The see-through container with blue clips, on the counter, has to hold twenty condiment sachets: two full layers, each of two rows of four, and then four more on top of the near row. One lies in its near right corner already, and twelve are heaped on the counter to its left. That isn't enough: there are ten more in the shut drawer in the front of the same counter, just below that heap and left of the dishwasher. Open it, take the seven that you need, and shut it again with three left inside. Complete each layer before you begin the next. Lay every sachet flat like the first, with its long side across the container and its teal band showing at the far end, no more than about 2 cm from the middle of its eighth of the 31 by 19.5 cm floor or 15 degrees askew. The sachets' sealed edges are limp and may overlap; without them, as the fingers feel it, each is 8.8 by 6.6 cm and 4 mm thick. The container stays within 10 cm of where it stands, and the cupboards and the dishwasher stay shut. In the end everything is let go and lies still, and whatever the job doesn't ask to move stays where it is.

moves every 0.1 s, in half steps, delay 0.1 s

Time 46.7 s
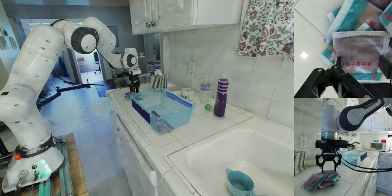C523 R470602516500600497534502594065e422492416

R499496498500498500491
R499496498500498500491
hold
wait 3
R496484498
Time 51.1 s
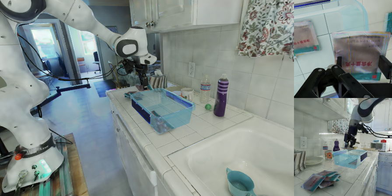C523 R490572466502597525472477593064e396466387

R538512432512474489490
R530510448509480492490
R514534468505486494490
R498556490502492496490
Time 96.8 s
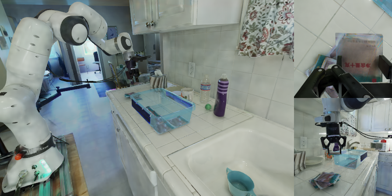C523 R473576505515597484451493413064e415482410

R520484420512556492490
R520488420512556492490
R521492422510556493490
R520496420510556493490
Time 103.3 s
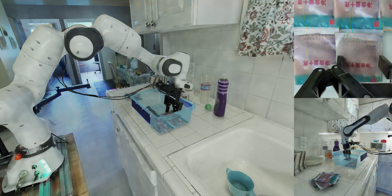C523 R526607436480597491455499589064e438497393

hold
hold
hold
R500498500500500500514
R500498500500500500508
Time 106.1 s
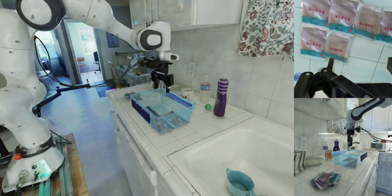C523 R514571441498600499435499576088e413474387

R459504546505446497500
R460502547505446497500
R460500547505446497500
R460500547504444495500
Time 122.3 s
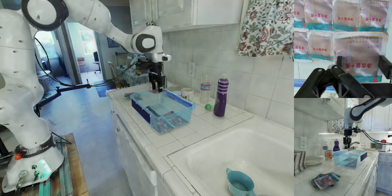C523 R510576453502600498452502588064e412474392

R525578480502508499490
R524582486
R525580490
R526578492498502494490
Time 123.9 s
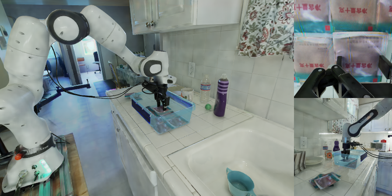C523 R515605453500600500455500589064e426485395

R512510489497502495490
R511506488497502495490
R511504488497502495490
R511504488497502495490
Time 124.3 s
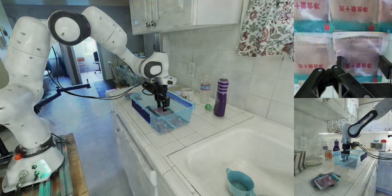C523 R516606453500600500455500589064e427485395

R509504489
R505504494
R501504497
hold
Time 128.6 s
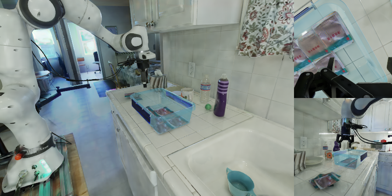C523 R492572474504600497514502599088e404471397

R439498581501556504500
R441500580499556503500
R446506581499554503500
R452512585499554503500
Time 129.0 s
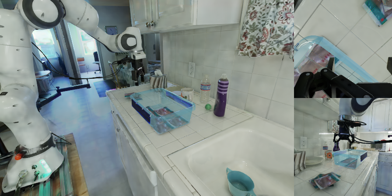C523 R481572484504600497542501591088e402471399

R457522586499554503500
R460530586499554503500
R463540587499556503500
R465546587498556501500
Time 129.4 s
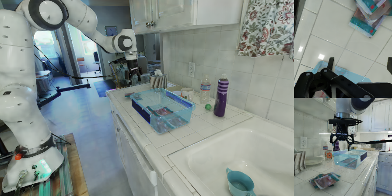C523 R473574495503600497566500575088e402472403

R468548588498556501500
R469550589498554501500
R471552591500554500500
R471552591500554500500
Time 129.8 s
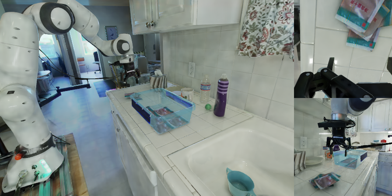C523 R465580505503600496585500553088e404476410

R471552591500556500500
R472554593500556500500
R478562584500548500500
R484568572500538500500
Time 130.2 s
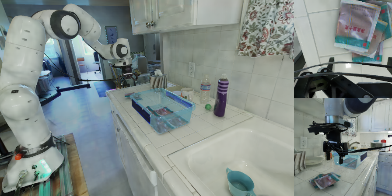C523 R458587515502600495596499527088e405481417

R492568562500530500500
R500552549500520500500
R505546538500512500500
R509542530
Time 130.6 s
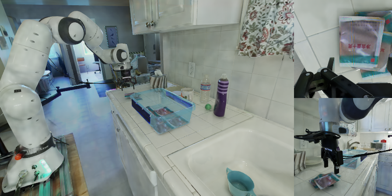C523 R455595520501600494599499513088e406485422

R509540528e498528533
R508538526e496526532
R503536525
R495532528
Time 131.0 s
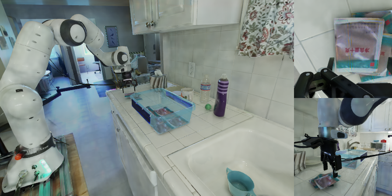C523 R457599520503600493599498511088e406487425

R495532528
R495532525503500505500
R495530525503500505500
R495524525503500505500e494520523
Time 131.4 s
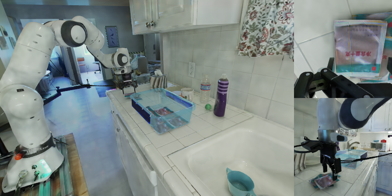C523 R457602521504600493599497511088e406488426

R494520523503500505500e493518522
R494516523503500505500
R492514523503498505500
R493514522505498507500
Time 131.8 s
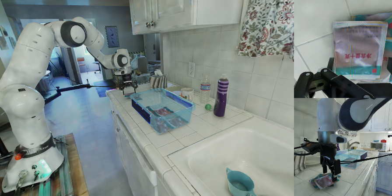C523 R457603521504600493599496510088e405489427

R493514522505498507500
R496512519503498505500
R500510514
R501506512
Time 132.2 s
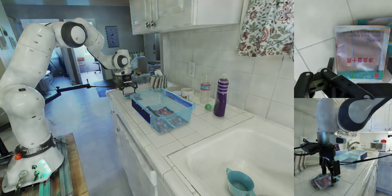C523 R456604523502600495599498511088e405489428

R502502506
hold
hold
R498496497
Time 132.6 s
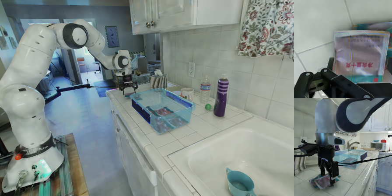C523 R456605524502600495599499511088e406491429

R498498497
R498498497
R498498497
R498498497
R498498497
R498498497
R498498497498500501468
R498498497498500501468
R498498497498500501471
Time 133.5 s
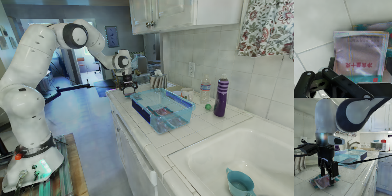C523 R456605524502600495599499511080e406491429

R498498497498500501480
R498498497498500501490
R498498497500500500491
R499498498500500500491
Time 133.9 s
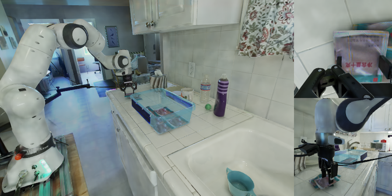C523 R456605524502600495599499511065e406491429

R499498498500500500491
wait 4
R499482498
R501464497
R505430482501486502490
R510402469501472502490
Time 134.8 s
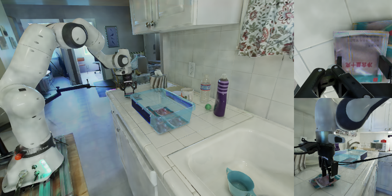C523 R456602523502600494599499512064e405489428

R513404462504470502490
R510418459504472502490
R503454466502482503490
R496486476501490502490
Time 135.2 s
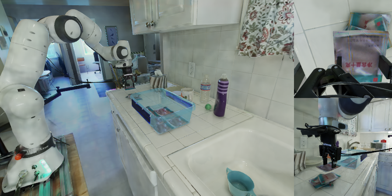C523 R459588520502600496597499525064e403484423

R494504487
R494512492
R498510494
R501508497
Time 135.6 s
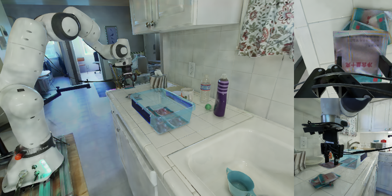C523 R458586518501600495596500528064e403482421

R503504498
R504502499
hold
hold
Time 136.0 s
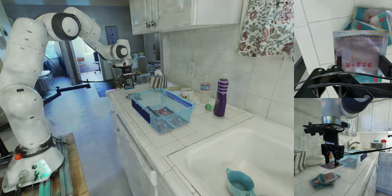C523 R458587518501600496596500528064e403482420

hold
hold
hold
hold
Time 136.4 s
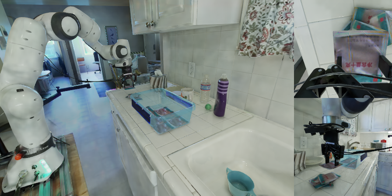C523 R458587518501600497596500528064e403481420

hold
R505496494500494500490
R511492488500488500490
R524480471504474502490
R533472456505462504490
R537464445508454504490
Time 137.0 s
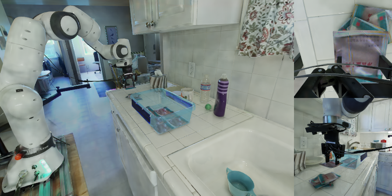C523 R460586516501600497593500536064e403480418

R536458439508452504490
R533458438509450506490
R528458439511448505490
R528460442511446505490
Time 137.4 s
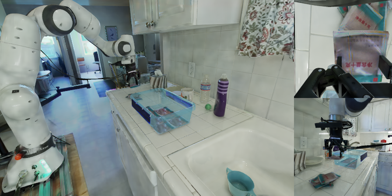C523 R468580506500600501581499559064e403477411

R528462442511446505490
R531466442512446504490
R532468441512448504490
R537474441512448504490
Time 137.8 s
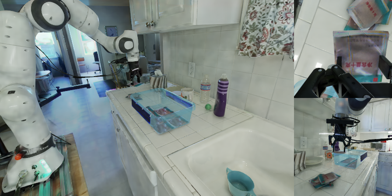C523 R474574497499600505561497579064e402473405

R538478442513448501490
R541484443513446501490
R541490443513446501490
R542494444513446501490
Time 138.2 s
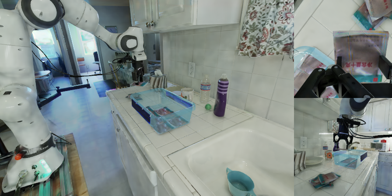C523 R482571487497600509537493593064e402471399

R543496446514448500490
R546498447513448498490
R546498447515448497490
R548496447515448497490
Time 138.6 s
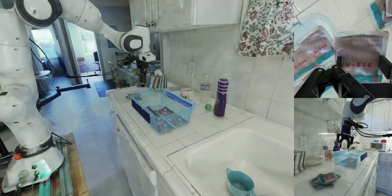C523 R489571477494599514510487599064e403470396

R548496447517448496490
R550498446515448494490
R550500446515448494490
R552512452515448494490
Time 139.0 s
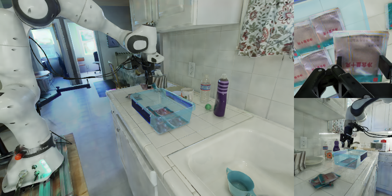C523 R497571467493598518482481596064e405470393

R554524458514448495490
R548552481510464498490
R542574505508478502490
R541590525507490503490
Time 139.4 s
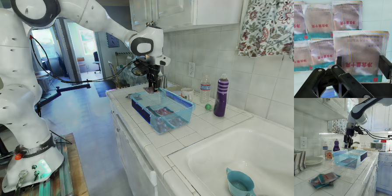C523 R503575459492597522460477589064e408471391

R535572529504496502490
R533572538
R531568544
R529568548
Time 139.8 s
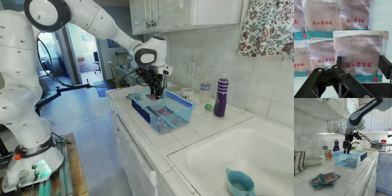C523 R505587460491597522458476587064e414475393

R527566547
R526548538
R524542532
R522536528
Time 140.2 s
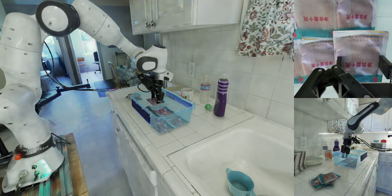C523 R506595464491597523457476587064e419479395

R521532527
R520532525
R520528525
R519528524
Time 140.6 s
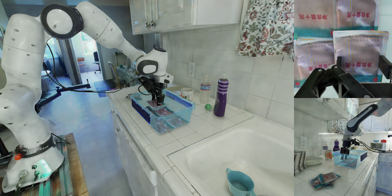C523 R507599465491597523457475587064e421481396

R519526524
R519526524
R519522524
R518518522
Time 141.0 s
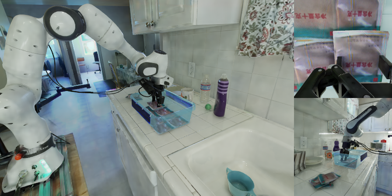C523 R507602466491597523457475587064e422482397

R518512519
R517510517
R517508517
R517508517
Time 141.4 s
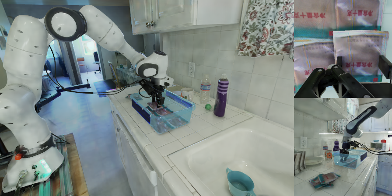C523 R507603466491597523457475587064e423483398

R515508514
R511508509
R507504503
R503502498
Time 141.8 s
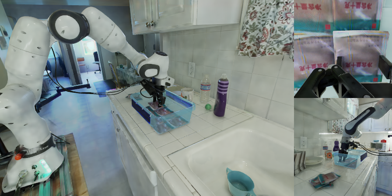C523 R509604469491597524457475587064e425484399

R499498496
R497496495
R495496496
R494496495
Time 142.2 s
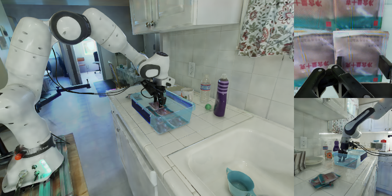C523 R510605469491597524457475587064e425485399

R495496496
R497496495
R498496497
R498496497
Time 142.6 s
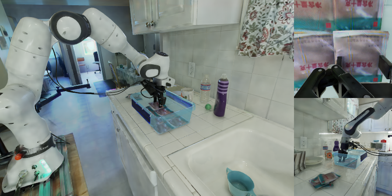C523 R509605469491597524458475587064e425485399

R498496497
R498496497500500500514
R498498497500500500508
R498498497500500500508
hold
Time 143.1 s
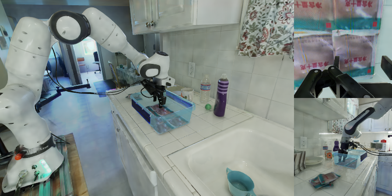C523 R509604469491597524458475587072e425485399

R496502498
R496502498
R496502498
R496502498
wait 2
R501484494
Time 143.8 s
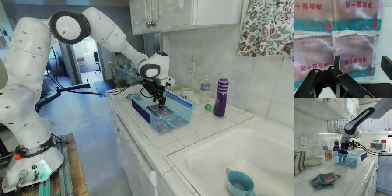C523 R509604468490597523458475587072e425485399

R502466492
R498426477
R493392466
R485366454
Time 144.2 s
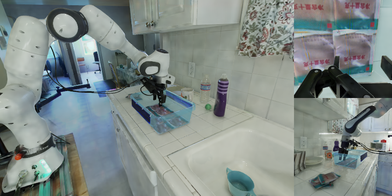C523 R509599467491597523458475587072e422482398

R477352450
R458364478501490497516
R439384510498482494516
R430428546497472492513
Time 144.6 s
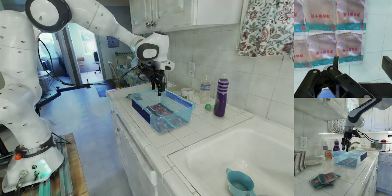C523 R507577461491597523457476587079e413475393

R427466567495464489500
R440494568496464491500
R448506570494460492500
R454508571495458489500
